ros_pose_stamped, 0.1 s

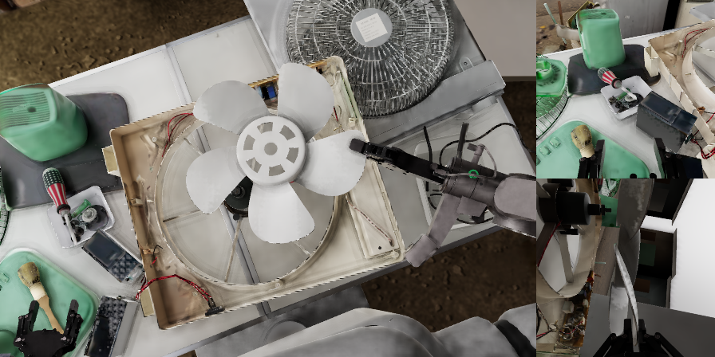R 304 -204 238, 68 72 -11, -5 20 98, 6. L 247 340 127, 85 -30 -44, -33 -94 1, 57. Camera 151 -1 1017, 19 -7 -98, -36 -93 0
right_pose: {position: {x: 0.3040, y: -0.2037, z: 0.2382}, orientation: {x: 0.215, y: 0.714, z: 0.596, w: 0.297}}
right_gripper: {position: 0.0055}
left_pose: {position: {x: 0.2465, y: 0.3402, z: 0.1271}, orientation: {x: 0.837, y: -0.142, z: 0.521, w: 0.092}}
left_gripper: {position: 0.0574}

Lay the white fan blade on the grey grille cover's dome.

right_pose: {position: {x: 0.3107, y: -0.2337, z: 0.2359}, orientation: {x: 0.228, y: 0.706, z: 0.602, w: 0.297}}
right_gripper: {position: 0.0000}
left_pose: {position: {x: 0.2464, y: 0.3403, z: 0.1270}, orientation: {x: 0.837, y: -0.143, z: 0.520, w: 0.092}}
left_gripper: {position: 0.0571}
